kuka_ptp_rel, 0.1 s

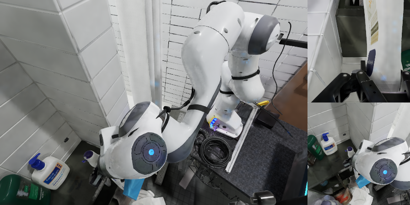R joints 53 20 29 -100 -51 124 90, 237 673 301, 54 17 -82, -28 96 0, 39. Camera -18 690 838, 40 -50 -76, -78 -62 0

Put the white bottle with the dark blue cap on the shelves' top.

PTP_REL {A1 2.74, A2 1.41, A3 -2.29, A4 1.63, A5 -5.04, A6 -2.98, A7 4.05}
GRIP(0.7)
